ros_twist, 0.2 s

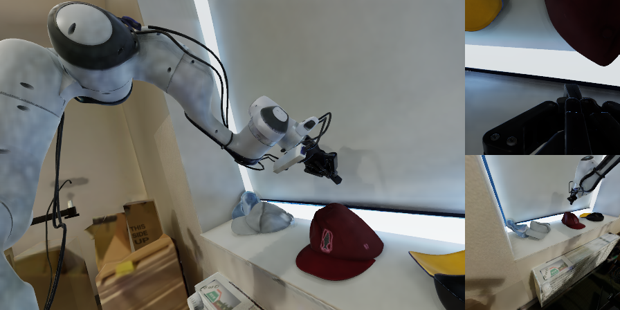R 683 -337 198, 32 -43 -84, 44 86 -27, 0. Camera 43 -472 340, 78 62 2, 61 -76 -25

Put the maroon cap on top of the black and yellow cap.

twist: {linear: {x: 0.002, y: 0.010, z: -0.008}, angular: {x: -0.02, y: 0.03, z: 0.00}}
gripper: {position: 0.040}
